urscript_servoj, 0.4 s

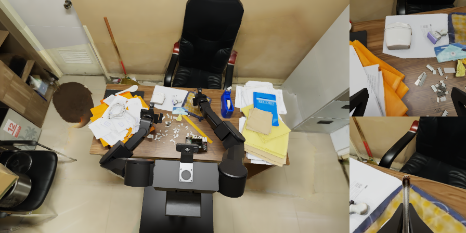R joints -47 16 58 -59 -49 -15 18, 662 -78 116, 84 30 -45, 34 -94 0, 6. L joints 19 -36 -35 114 31 31 -59, 458 210 179, 76 -13 -64, -18 -98 -1, 99. Camera -159 48 1349, 46 1 -89, 6 -100 2
servoj([-0.8125, 0.2708, 1.0096, -1.0280, -0.8509, -0.2545, 0.3207]) # right
rq_move(239) # right
servoj([0.3241, -0.6221, -0.6029, 1.9940, 0.5350, 0.5423, -1.0263]) # left
rq_move(2) # left

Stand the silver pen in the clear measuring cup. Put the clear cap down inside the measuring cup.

servoj([-0.8063, 0.2525, 1.0203, -0.9856, -0.8443, -0.2448, 0.3088]) # right
rq_move(250) # right
servoj([0.2932, -0.6338, -0.5664, 2.0159, 0.5449, 0.5232, -1.0246]) # left
rq_move(1) # left
